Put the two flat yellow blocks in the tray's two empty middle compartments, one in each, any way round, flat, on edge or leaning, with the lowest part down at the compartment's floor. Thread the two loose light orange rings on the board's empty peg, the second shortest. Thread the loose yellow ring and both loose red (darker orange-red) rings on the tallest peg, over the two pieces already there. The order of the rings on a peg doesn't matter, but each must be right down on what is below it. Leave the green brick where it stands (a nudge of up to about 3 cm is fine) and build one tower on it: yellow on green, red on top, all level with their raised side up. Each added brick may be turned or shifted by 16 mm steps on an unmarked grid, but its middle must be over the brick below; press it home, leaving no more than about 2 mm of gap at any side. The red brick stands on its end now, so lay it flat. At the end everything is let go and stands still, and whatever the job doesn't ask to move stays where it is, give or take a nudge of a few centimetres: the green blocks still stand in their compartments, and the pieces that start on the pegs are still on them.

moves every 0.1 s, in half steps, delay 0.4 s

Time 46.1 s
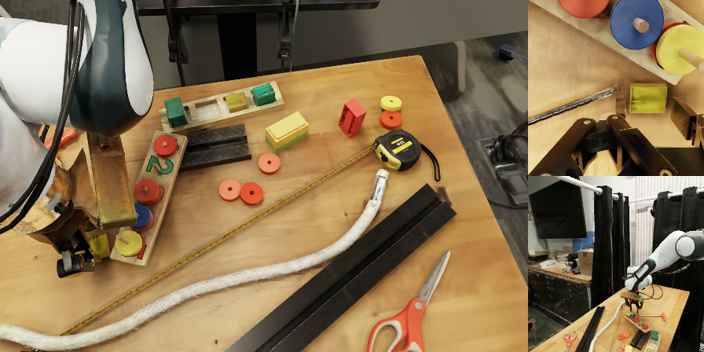C563 R434647296500600502529502404043e452518394

R500500494
R500500494
hold
hold
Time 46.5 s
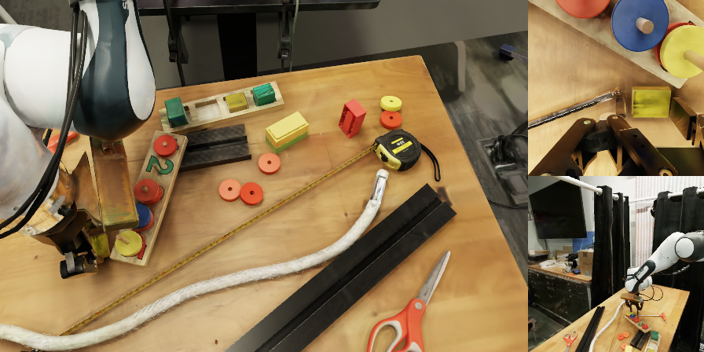C563 R434649297500600502529502404043e452519394

hold
R500502500499502498460
R501500502499502498460
R500500503500502500460
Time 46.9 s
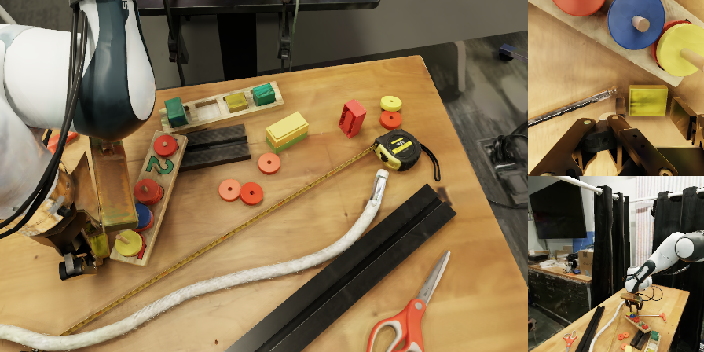C563 R434649296500600501529501404043e452519394

R500500503500500500466
R498500504500500500467
R498500504500500500467
hold
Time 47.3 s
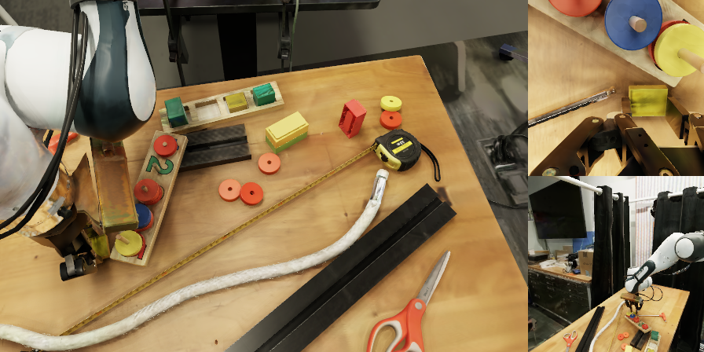C563 R434649295500600500529500404033e452519394

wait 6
R501500504
R501500504
R501500504
R501500504
R501500504
R501500504
hold
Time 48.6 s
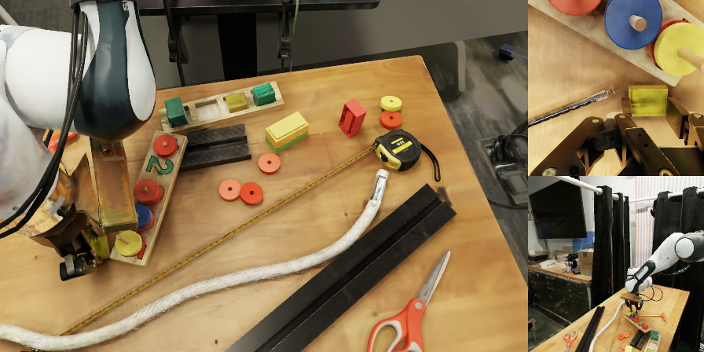C563 R434649295500600499529499404033e452519394

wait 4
R500484500
R500466500
R505428506
R509392511
R522362532
R535346554
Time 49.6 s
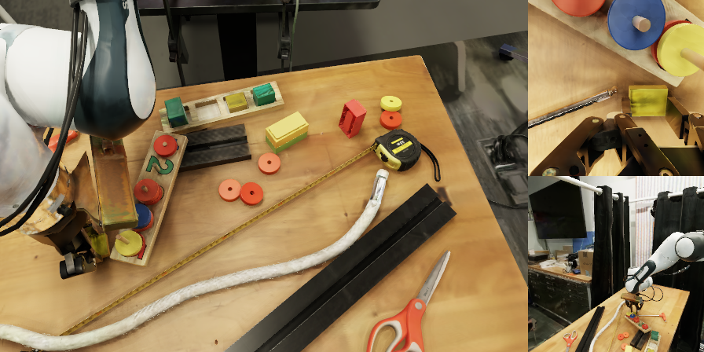C563 R434649296500600500529500404033e452518394

R554354585505500496490
R568368608505502496490
R570398613
R565422610
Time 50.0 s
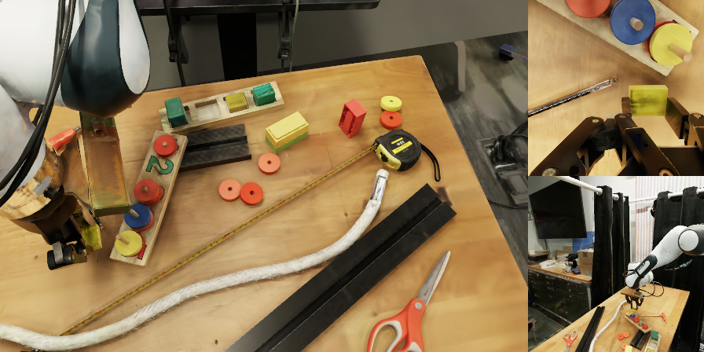C563 R434638297499600498529499404033e453511398

R562438600
R544456567
R545464559496506498490
R548470559494506500490
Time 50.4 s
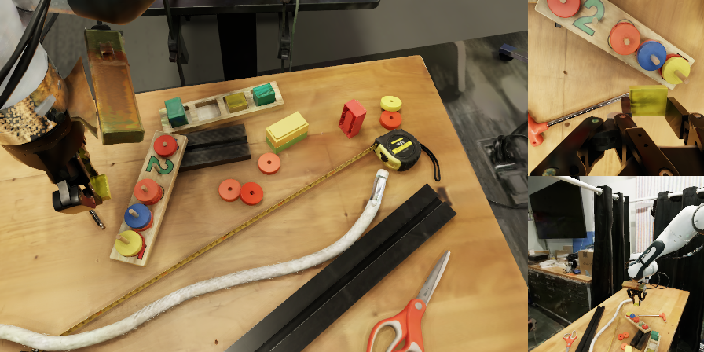C563 R443621312501600501531501405033e458493410

R555472564494506500490
R545472546494506500490
R547478546494506500490
R547484549494506500490
